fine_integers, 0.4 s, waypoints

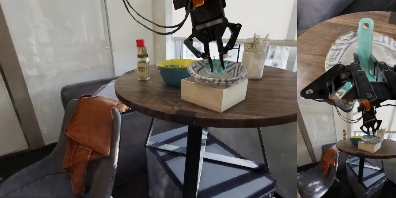R 536 -489 109, 6 -25 -97, -36 90 -26, 22. Camera 70 -618 209, 74 56 -37, 59 -81 -5
53643,-48853,10913,-5779,30494,-4108,2218

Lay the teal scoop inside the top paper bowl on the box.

53746,-48863,10076,-5766,30237,-4289,40
